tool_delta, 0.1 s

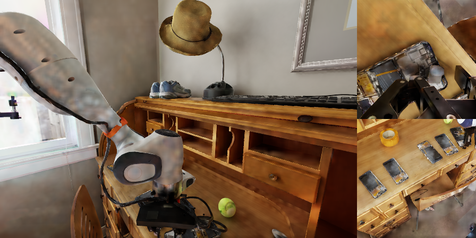R -36 449 374, 0 100 0, -100 0 7, 42. Camera 638, 0 19 98, 100 0 0

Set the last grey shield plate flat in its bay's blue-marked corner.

R499499499500500500460
